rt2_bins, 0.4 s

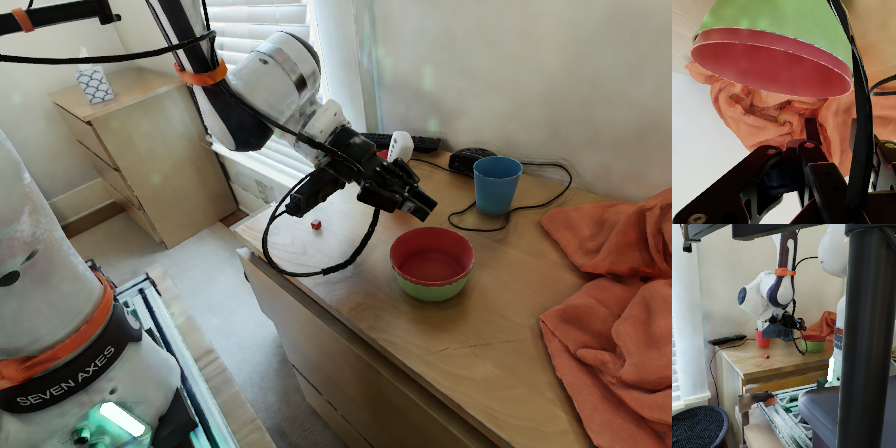R 457 -74 95, 25 -85 -47, 90 38 -20, 27. Camera 115 -388 442, 40 68 -61, 78 -60 -16

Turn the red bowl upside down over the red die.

0 130 125 128 125 127 129 178
